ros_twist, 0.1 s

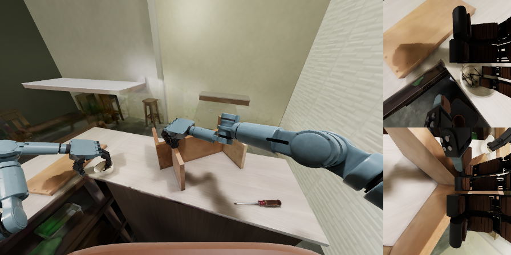R 539 101 175, 0 2 -100, -85 -53 -1, 0, tips -73 -89 89, -67 -95 101, -41 -92 86, -14 -82 62, 5 -92 53. L 483 507 73, -22 42 -88, 84 -38 -39, 88, tips -77 64 114, -92 161 114, -71 179 110, -12 82 60, 8 92 54. Base. Camera 50 1 561, 86 0 -50, 0 -100 0

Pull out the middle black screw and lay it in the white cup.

right_twist: {linear: {x: 0.000, y: 0.000, z: 0.000}, angular: {x: 0.00, y: 0.00, z: 0.00}}
right_gripper: {position: 0.000}
right_thumb: {thumb_x: 0.000, thumb_y: 0.000, thumb_z: 0.000}
right_index: {index_x: 0.000, index_y: 0.000, index_z: 0.000}
right_middle: {middle_x: 0.000, middle_y: 0.000, middle_z: 0.000}
right_ring: {ring_x: 0.000, ring_y: 0.000, ring_z: 0.000}
right_little: {little_x: 0.000, little_y: 0.000, little_z: 0.000}
left_twist: {linear: {x: -0.004, y: 0.005, z: 0.005}, angular: {x: 0.00, y: 0.00, z: 0.00}}
left_gripper: {position: 0.100}
left_thumb: {thumb_x: -0.006, thumb_y: -0.023, thumb_z: 0.012}
left_index: {index_x: -0.021, index_y: 0.043, index_z: -0.008}
left_middle: {middle_x: -0.019, middle_y: 0.043, middle_z: -0.013}
left_ring: {ring_x: 0.000, ring_y: 0.000, ring_z: 0.000}
left_little: {little_x: 0.000, little_y: 0.000, little_z: 0.000}
cmd_vel: {linear: {x: 0.000, y: 0.000}, angular: {z: 0.00}}
